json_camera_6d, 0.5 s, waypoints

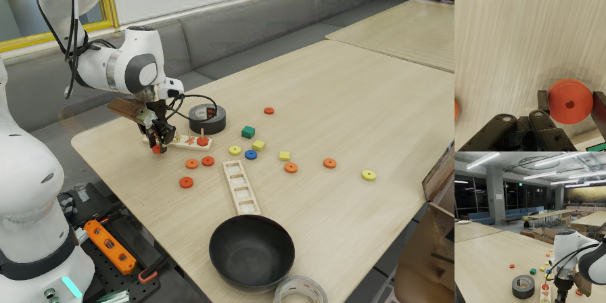R -206 -15 957, -2 81 59, -83 -34 44, 36. Camera 602, 0 -79 -61
{"arm": {"position": [-0.206, -0.015, 0.957], "rotation": [-0.556, 0.483, -0.676, -0.831, -0.338, 0.442], "gripper": 0.036}}

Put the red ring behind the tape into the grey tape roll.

{"arm": {"position": [-0.109, -0.144, 1.011], "rotation": [-0.548, 0.500, -0.670, -0.836, -0.336, 0.433], "gripper": 0.000}}
